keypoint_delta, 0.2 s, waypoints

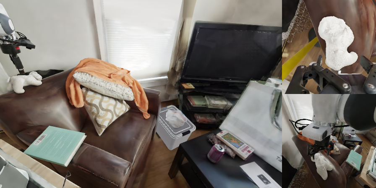R -737 290 684, -10 99 5, 76 11 -64, 89. Camera 752, 3 52 85, 100 -5 0

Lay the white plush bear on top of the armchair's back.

R508469498496501492498499494
